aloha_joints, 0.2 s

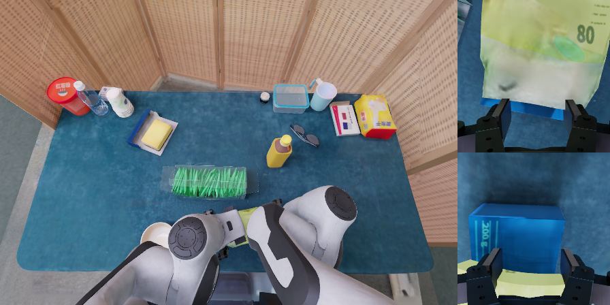R joints -24 -10 41 -164 40 148 7, 316 -148 87, -10 21 -97, -95 -31 2, 50. L joints 0 -9 -48 -166 -41 166 10, 280 11 92, 8 -15 -99, -89 -45 -1, 45. Camera 252 -10 841, 37 3 -93, 11 -99 1
[-0.007, -0.160, -0.832, -2.901, -0.715, 2.901, 0.168, 0.53, -0.417, -0.174, 0.708, -2.863, 0.704, 2.586, 0.121, 0.59]

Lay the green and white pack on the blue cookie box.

[0.006, -0.034, -0.844, -2.888, -0.695, 3.029, 0.157, 0.53, -0.416, -0.050, 0.730, -2.823, 0.689, 2.691, 0.149, 0.59]
